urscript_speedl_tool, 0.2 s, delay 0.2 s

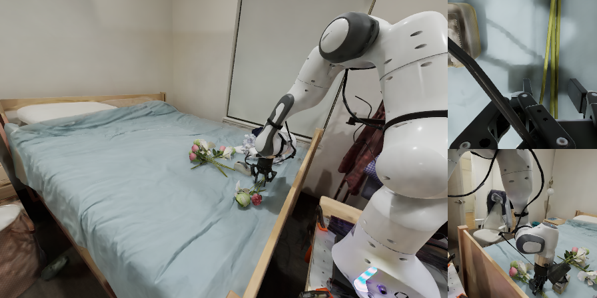R 252 521 737, 0 100 -2, 85 -1 -52, 46. Camera 537, 4 42 91, 100 -10 0

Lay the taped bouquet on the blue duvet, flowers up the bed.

speedl(in_tool([0.002, -0.002, -0.002, -0.01, 0.02, 0.01]), a=5)
rq_move(254)
